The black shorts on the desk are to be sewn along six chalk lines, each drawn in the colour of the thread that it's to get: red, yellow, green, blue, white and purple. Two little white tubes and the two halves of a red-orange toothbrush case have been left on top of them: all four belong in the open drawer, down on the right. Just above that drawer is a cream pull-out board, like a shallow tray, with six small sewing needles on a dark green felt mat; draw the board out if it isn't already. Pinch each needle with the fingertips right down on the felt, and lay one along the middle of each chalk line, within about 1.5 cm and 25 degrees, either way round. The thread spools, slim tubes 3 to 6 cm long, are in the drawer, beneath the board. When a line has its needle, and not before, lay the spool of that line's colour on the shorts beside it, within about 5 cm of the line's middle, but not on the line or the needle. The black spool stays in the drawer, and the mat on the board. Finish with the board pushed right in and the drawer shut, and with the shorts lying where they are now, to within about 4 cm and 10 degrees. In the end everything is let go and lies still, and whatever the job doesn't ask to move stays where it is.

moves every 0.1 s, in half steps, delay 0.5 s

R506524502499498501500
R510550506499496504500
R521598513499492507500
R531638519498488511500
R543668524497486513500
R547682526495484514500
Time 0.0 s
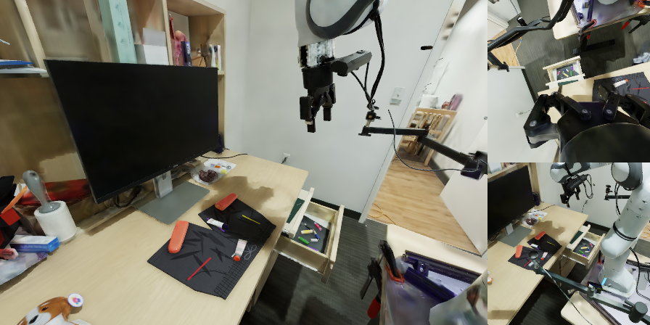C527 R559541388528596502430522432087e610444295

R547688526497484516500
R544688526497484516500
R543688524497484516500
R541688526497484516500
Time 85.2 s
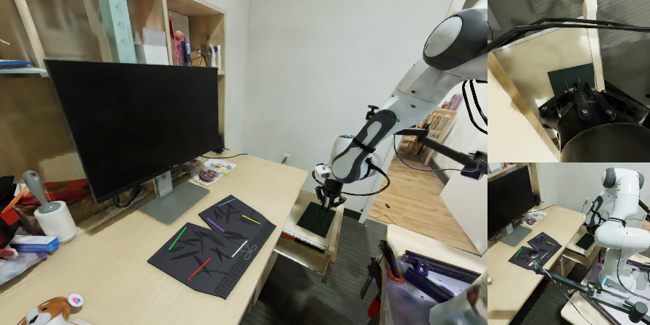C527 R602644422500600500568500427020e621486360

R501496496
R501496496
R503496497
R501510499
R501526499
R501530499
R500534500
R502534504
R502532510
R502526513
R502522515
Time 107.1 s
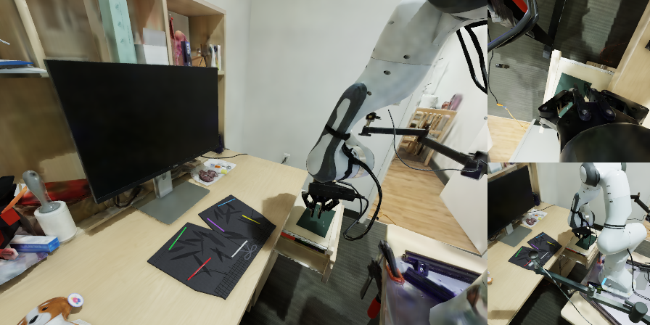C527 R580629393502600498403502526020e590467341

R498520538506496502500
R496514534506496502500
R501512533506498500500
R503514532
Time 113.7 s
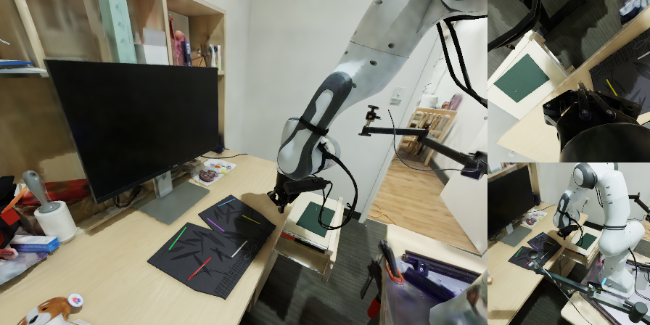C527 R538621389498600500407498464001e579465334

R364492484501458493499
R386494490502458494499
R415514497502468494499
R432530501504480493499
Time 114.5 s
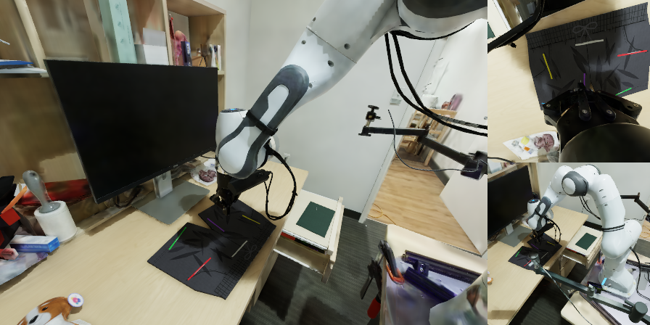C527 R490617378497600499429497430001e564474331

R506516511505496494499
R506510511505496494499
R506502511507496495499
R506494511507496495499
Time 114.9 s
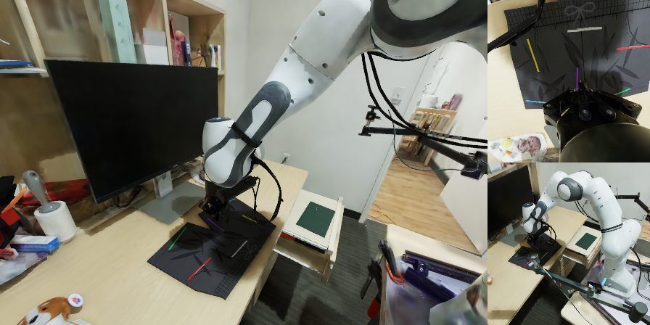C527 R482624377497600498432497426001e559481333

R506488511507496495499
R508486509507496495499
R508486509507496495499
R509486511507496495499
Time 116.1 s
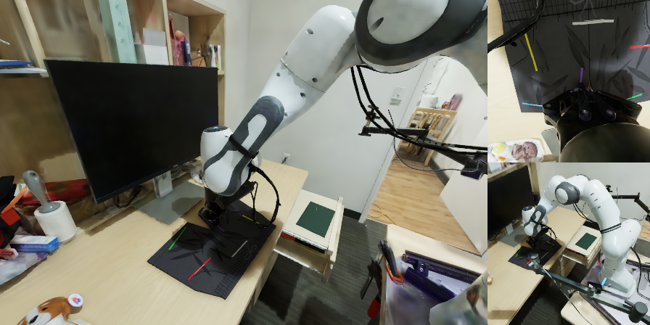C527 R482629379500600500435500424001e557486334

R505500497
hold
hold
hold
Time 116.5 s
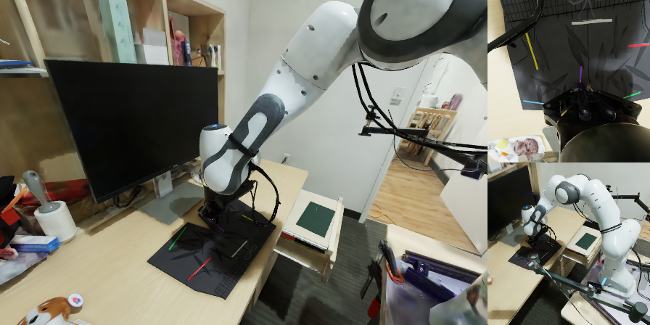C527 R482628379500600501434500425001e557485333

hold
R500502500499500499520
R500502500499500499520
R503478503500500500517
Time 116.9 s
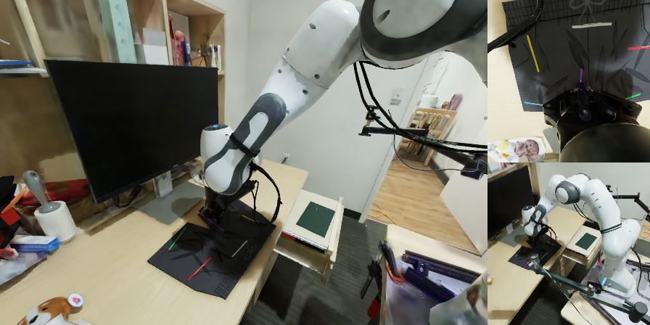C527 R483628379500600501434500425001e557484333

R506454505499500501508
R523448510499506501500
R542448513499510501500
R573466517497520500500
R596482521497528500500
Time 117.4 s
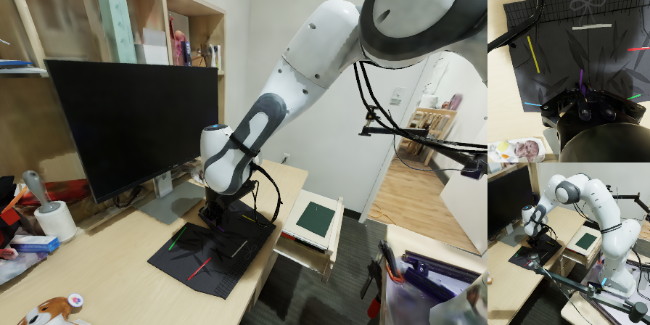C527 R483628378501600500434501425020e558483333

R631492531497538500500
R651496541497544503500
R664496547499548504500
R670494549500550506500
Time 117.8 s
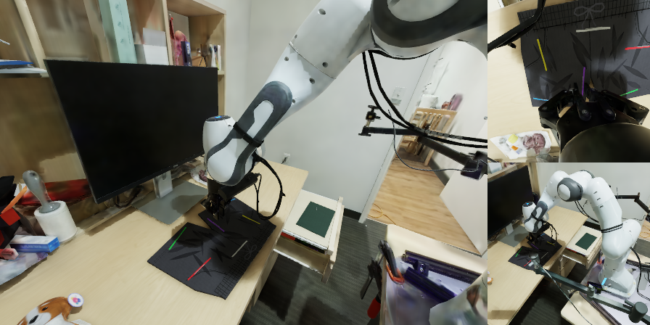C527 R487621382501600501431502427020e561479332

R671492548500552506500
R669490548502552507500
R666490548503552505500
R663492551503552505500
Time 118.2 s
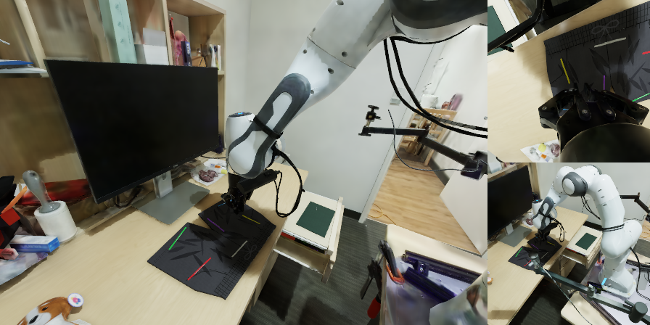C527 R506620388504600500420503440020e567474333

R659502556503558505500
R657512562504564504500
R651532570504564504500
R646548576504560504500
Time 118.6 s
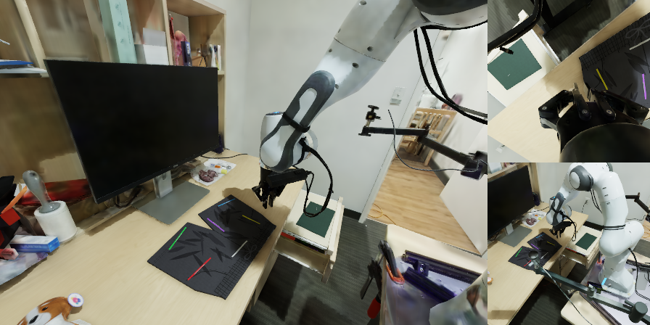C527 R537620397504600498406503465020e578468336

R635574583506558505500
R629596593506558505500
R609610597507556504500
R594618599506554502500
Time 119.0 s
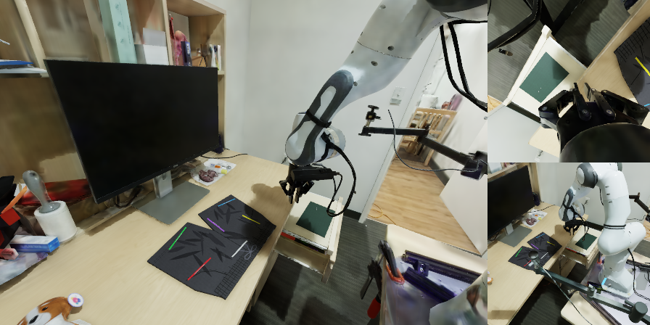C527 R560621405504600497400503491020e586467339

R565606587506544502500
R544590574506536502500
R519562557506522502500
R502540542506512502500
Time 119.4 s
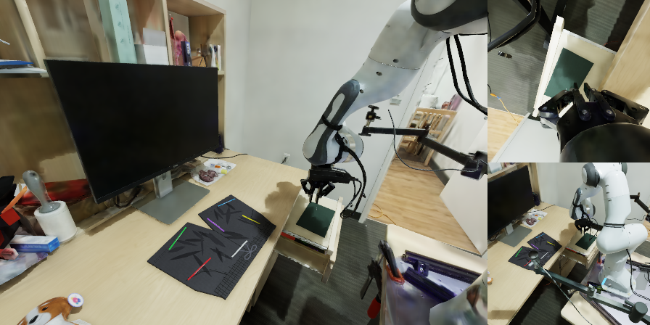C527 R584627413502600497402503521020e592471346

R495524533506506502500
R493516526506504502500
R493516523506504502500
R493516520504504504500
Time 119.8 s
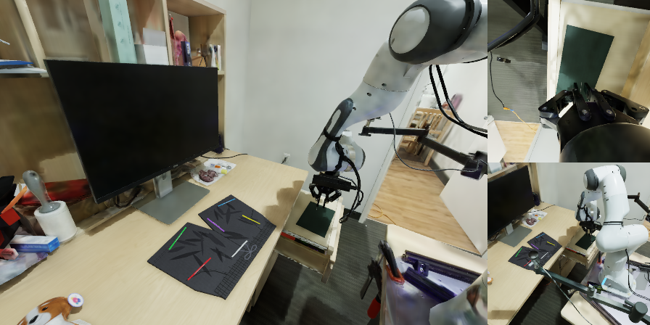C527 R596639422502600497409502541020e596481356

R494516516
R494514510
R495510506
R497504503
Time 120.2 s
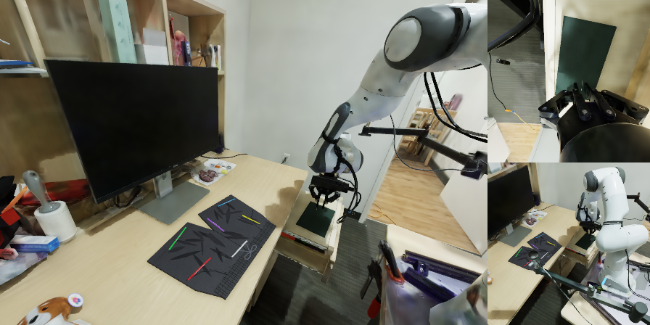C527 R596641425501600498410502544020e596485358

hold
R503496500
R503494500
R501496499
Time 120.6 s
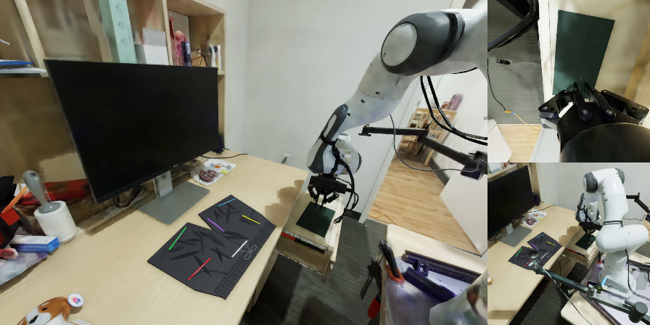C527 R596643426500600500411501546020e596486359

R500496497
R498496496
R498496496
R498496496
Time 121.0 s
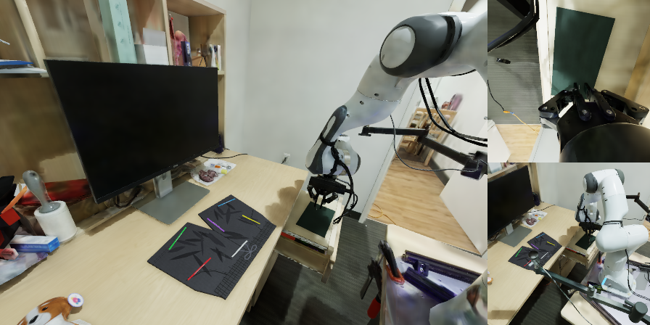C527 R596644427500600500411500545020e596487359

R500496497
R501496496
R498510496499498499500
R497524495
R497530495
R497534495500496497500
R499534499
R499532504
R499526507
R500520508
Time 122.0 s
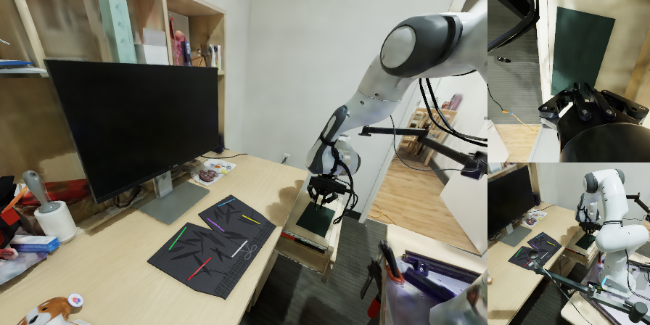C527 R595644427499600500411500545020e596487359

R501516511
R499514510
R500514508
R500514508
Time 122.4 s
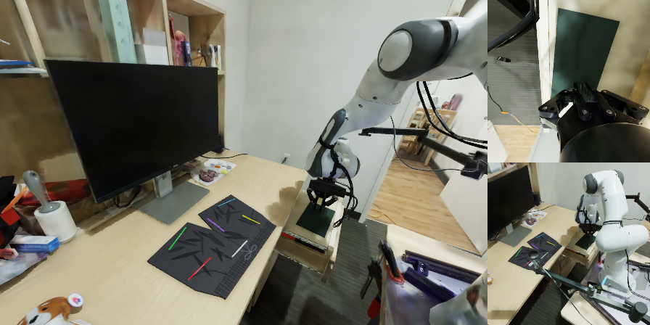C527 R595647425500600499410500544020e596489360

R502514507
R500512506
R502508504501500499479
R503508503500500500479
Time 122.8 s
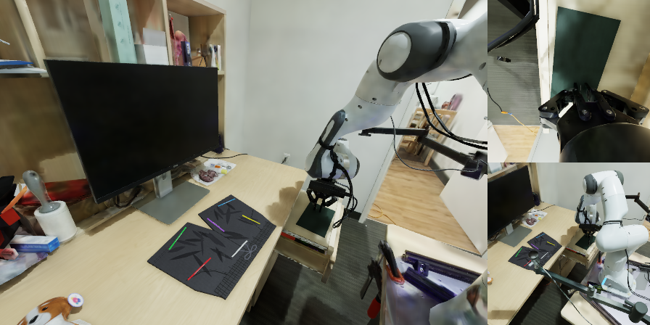C527 R595648425500600499410500544020e596490361

R503508500500500500482
R501508499500500500492
R500484497
R498460496
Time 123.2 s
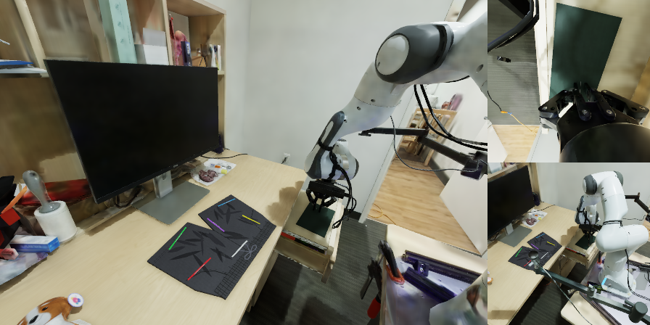C527 R595649426500600500410500544019e596491361

R492444491500498500500
R486430485499496499499
R475420467499482499499
R466414448496470499499
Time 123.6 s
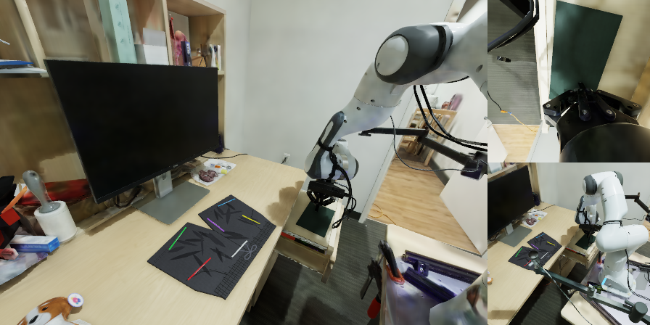C527 R595649427500600500410500544001e595490361

R442402421494452498499
R423390403491440498499
R397384387491430498499
R381382378491426498499
R371388377493422499499
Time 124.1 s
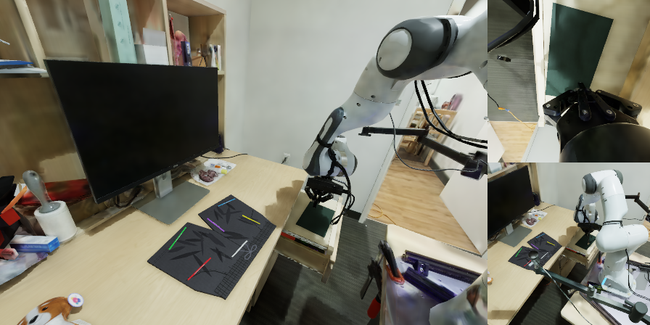C527 R591643427500600502407499537001e594486358

R368398377493418499499
R366414386496416499499
R366426395496416499499
R365442405497418497499
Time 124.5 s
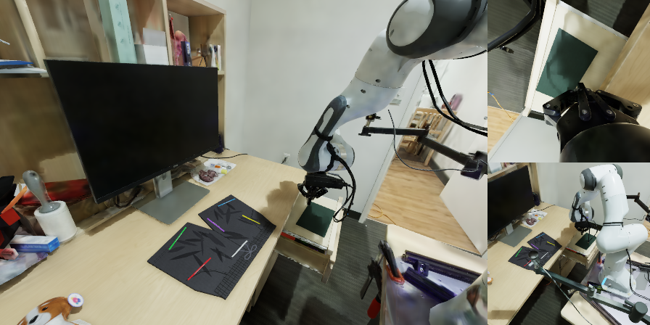C527 R575632418501600501400501505001e589477350

R363452413497422497499
R374460425497428497499
R380464439498434496499
R411472458498442496499
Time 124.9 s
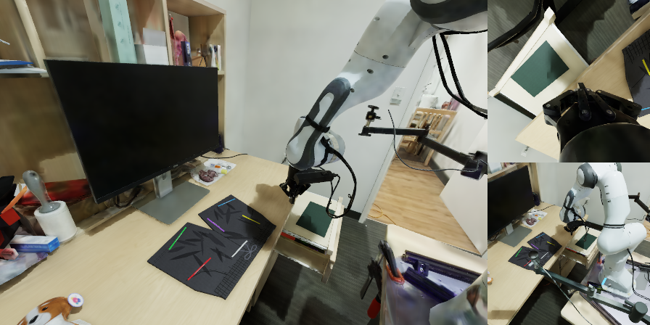C527 R550622404500600501407500463001e584469341

R438480474500446497499
R456504483498464496499
R467526486498480496499
R480538490500490494499
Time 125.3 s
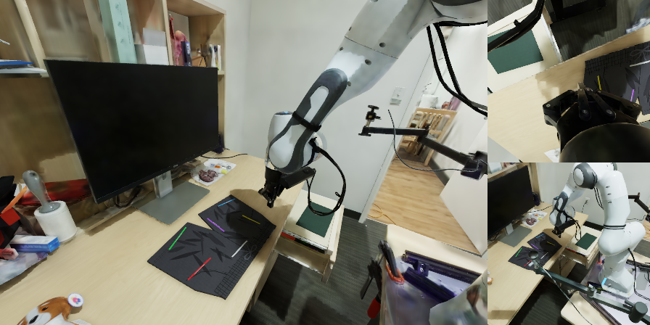C527 R527618392499600500428499431001e579467336

R488542495498494496499
R497536503
R505528510
R506522511
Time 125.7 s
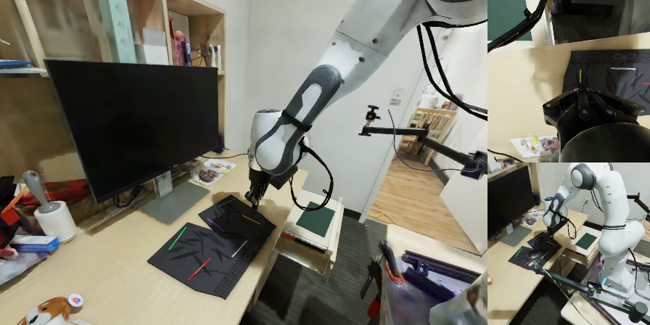C527 R517618388498600500443499418001e576468335

R508518512
R508508509
R508500509
R508492509
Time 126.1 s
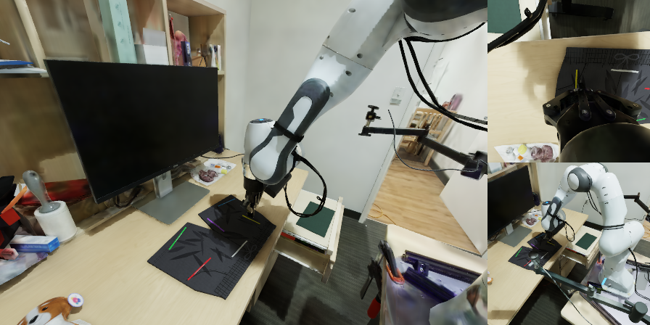C527 R514626385499600498446498416001e572473338

R508488509
R509486508
R509488505
R507488501
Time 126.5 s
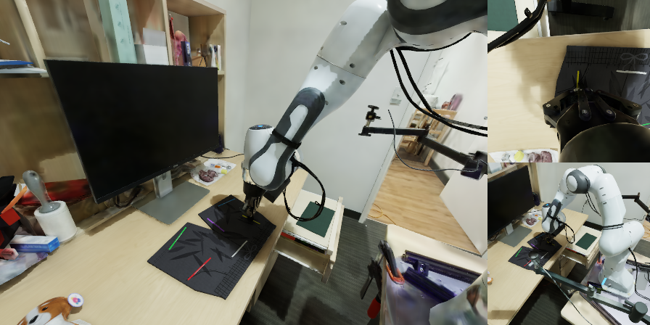C527 R514629386499600498446498416001e571476339

R504488498
R503488497
R504492496
R508496494
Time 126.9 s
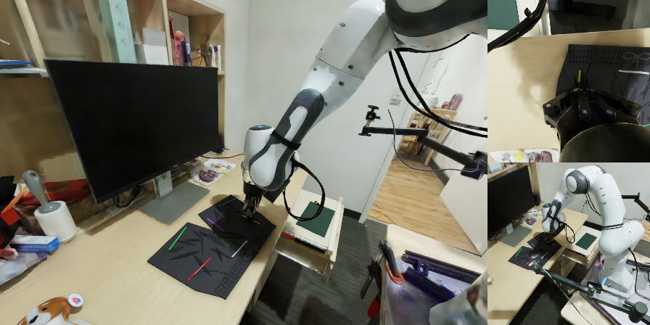C527 R514629387500600499447499415001e571476340

R509498492
R508500494
R504500496
hold
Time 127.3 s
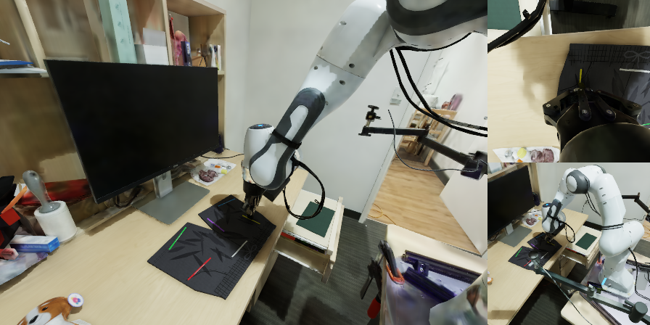C527 R514628387499600500446500416001e571476339

hold
hold
hold
R500500500500500500520
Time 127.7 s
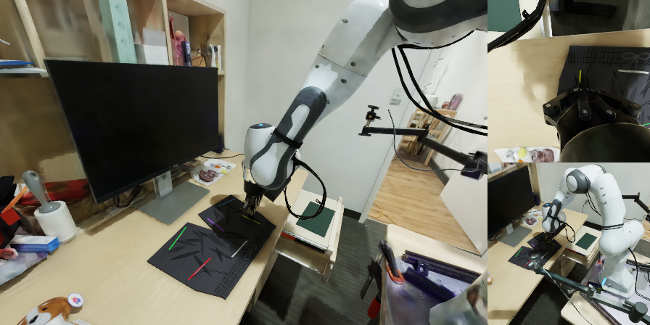C527 R515628387500600500446500416001e571475339

R500500500500500500520
R506476500500500500518
R513454501500500500508
R551446500
R588446498499500499500
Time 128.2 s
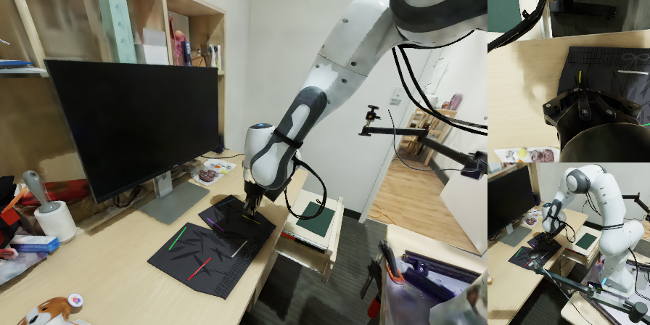C527 R515628387500600500446500416001e572475339

R639464495
R672480493497496497500
R691496490
R693506490497494500500
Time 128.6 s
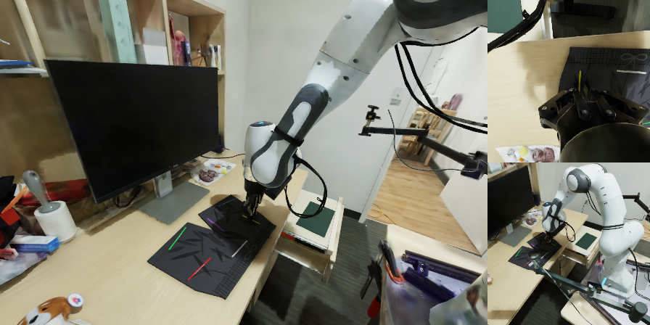C527 R515625387500600500446500416020e573473338

R691516487499494499500
R685522488497492497500
R678532490497492497500
R672542490496490496500
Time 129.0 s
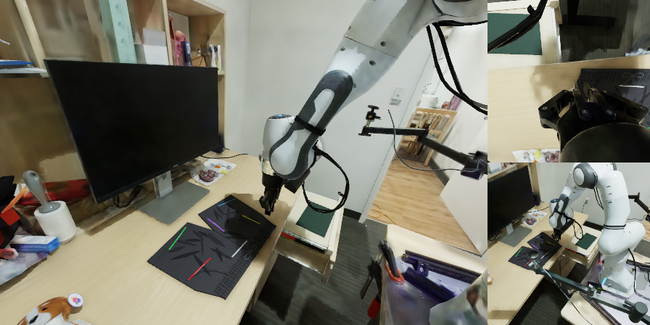C527 R534621387504600499444501417020e581466336

R671552491497490495500
R670562493497490495500
R663574495495490493500
R658584496494490495500
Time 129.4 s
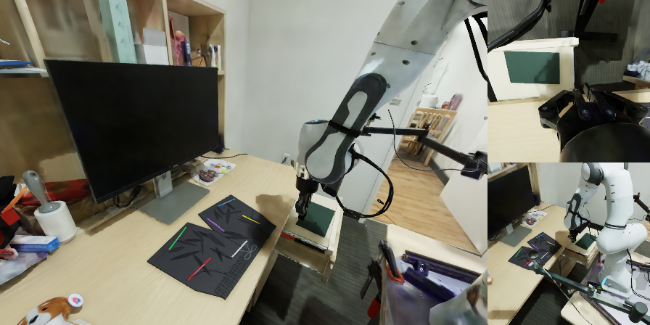C527 R568624385508600495445500417020e592462337

R619604504496492496500
R586622512499492499500
R540620522500492500500
R511614526501492501500
